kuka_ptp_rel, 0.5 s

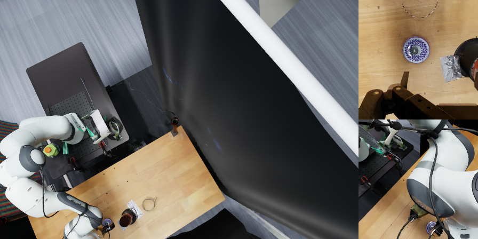R joints -22 29 24 -103 -14 129 10, 645 2 149, -3 0 -100, 3 100 0, 87. Camera 535 555 1539, -19 10 -98, 46 89 0

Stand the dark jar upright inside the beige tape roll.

PTP_REL {A1 7.10, A2 3.31, A3 -0.61, A4 5.70, A5 -0.93, A6 -2.16, A7 5.56}
GRIP(87.6)
